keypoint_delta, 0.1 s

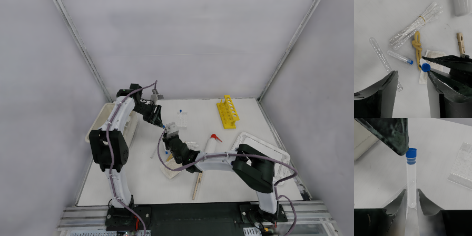R -67 671 426, -42 16 89, 91 0 42, 10. L -104 622 476, 70 70 15, 63 -50 -60, 38. Camera 802, -1 77 63, 100 2 0

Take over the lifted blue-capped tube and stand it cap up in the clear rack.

R500500500510500504491500496 L507484495504491504514486503
